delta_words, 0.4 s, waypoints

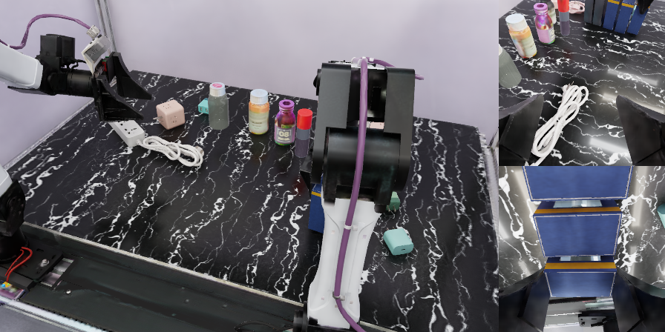R 156 550 599, 10 98 17, 90 -2 -44, 62. L -238 474 813, 100 10 -1, -1 -3 -100, 86. Camera 651, 0 63 78, 100 0 0

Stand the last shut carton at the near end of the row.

R down 12 near 2 tipaway 1 ccw 1 close 7 L up 1 tipaway 0 open 1
